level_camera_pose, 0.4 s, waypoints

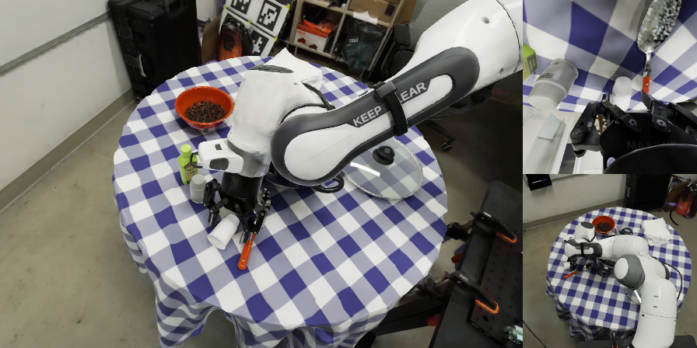R -10 547 241, -15 91 -40, 86 -8 -50, 69. Camera 573, 9 80 59, 99 -11 0
R498637310485591460586492450069

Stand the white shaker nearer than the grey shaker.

R495639310484590459587493451068
